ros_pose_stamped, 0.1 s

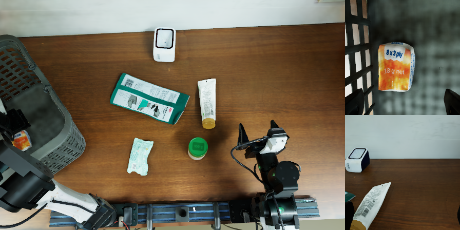R 244 -236 182, 99 9 -11, 9 -100 -2, 97. L 277 560 124, 9 24 -97, 58 -80 -15, 79. Camera 21 16 906, 35 1 -94, -3 -100 -2
right_pose: {position: {x: 0.2437, y: -0.2358, z: 0.1822}, orientation: {x: -0.746, y: -0.027, z: -0.665, w: 0.038}}
right_gripper: {position: 0.0974}
left_pose: {position: {x: 0.2774, y: 0.5599, z: 0.1236}, orientation: {x: -0.947, y: -0.295, z: -0.079, w: 0.102}}
left_gripper: {position: 0.0786}

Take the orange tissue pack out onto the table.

right_pose: {position: {x: 0.2437, y: -0.2359, z: 0.1825}, orientation: {x: -0.745, y: -0.026, z: -0.665, w: 0.038}}
left_pose: {position: {x: 0.2695, y: 0.5668, z: 0.1165}, orientation: {x: -0.946, y: -0.298, z: -0.063, w: 0.109}}
left_gripper: {position: 0.0781}
